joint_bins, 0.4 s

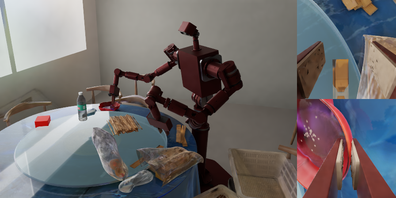R joints 150 -59 -63 -41 28 99 -3, 522 -548 42, 27 41 -87, -47 -73 -49, 6. L joints 18 78 -51 -68 -75 122 102, 385 308 135, -42 -27 -86, -53 85 -1, 43. Camera 952 1622 871, -31 -89 -34, -94 33 0

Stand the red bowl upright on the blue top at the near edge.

135 132 123 119 129 153 120 0 128 128 128 128 128 128 128 150
